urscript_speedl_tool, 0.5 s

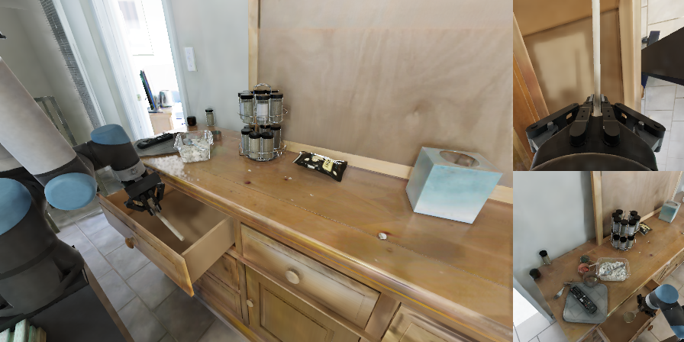R -360 449 564, 10 98 14, -67 17 -72, 13. Camera 337, -1 48 88, 100 2 0

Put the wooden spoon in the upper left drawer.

speedl(in_tool([-0.006, -0.034, 0.143, 0.02, 0.00, 0.00]), a=5)
rq_move(255)
